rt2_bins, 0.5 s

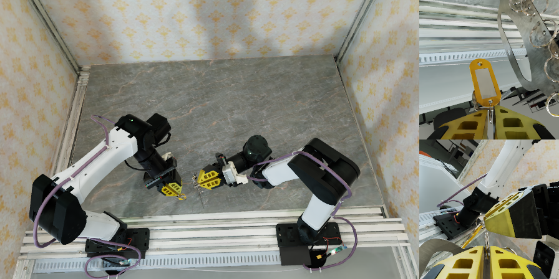R 123 27 186, -46 89 4, 72 35 60, 3. L 101 99 183, -48 -50 -73, 36 -86 36, 3. Camera -170 -3 975, 48 0 -88, -3 -100 -2

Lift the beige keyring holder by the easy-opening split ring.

0 128 128 128 128 128 128 255 131 119 131 128 128 128 255
